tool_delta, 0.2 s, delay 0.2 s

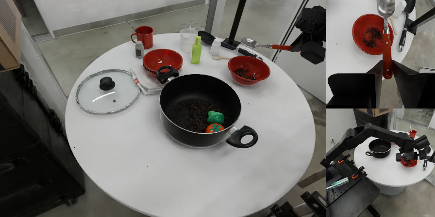R 434 341 559, -26 86 44, 38 -33 87, 13. Camera 519, 0 76 65, 100 0 0

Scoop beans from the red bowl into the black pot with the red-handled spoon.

R500504500500500498487
